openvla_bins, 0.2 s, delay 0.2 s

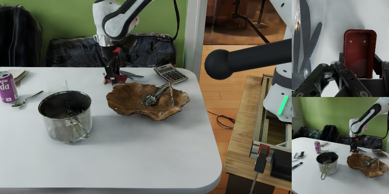R -133 -81 1248, 11 85 51, -21 53 -82, 51. Camera 631, 0 -85 -53

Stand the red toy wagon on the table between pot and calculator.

128 128 128 128 128 128 201
